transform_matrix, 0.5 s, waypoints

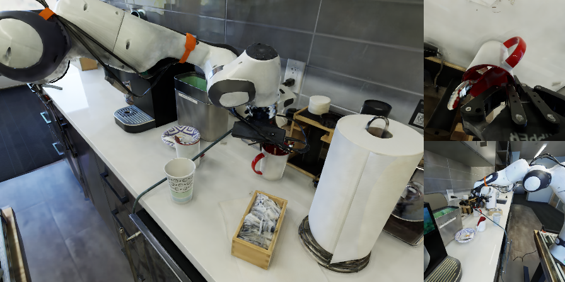R 800 -155 102, 33 13 -94, -47 88 -5, 7. Camera 249 -579 555, 52 66 -54, 79 -62 1
matrix: -0.820 -0.471 0.326 0.800 -0.457 0.881 0.126 -0.155 -0.346 -0.045 -0.937 0.102; gripper: 0.007

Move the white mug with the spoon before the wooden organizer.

matrix: -0.821 -0.473 0.319 0.800 -0.459 0.880 0.123 -0.154 -0.339 -0.046 -0.940 0.100; gripper: 0.030
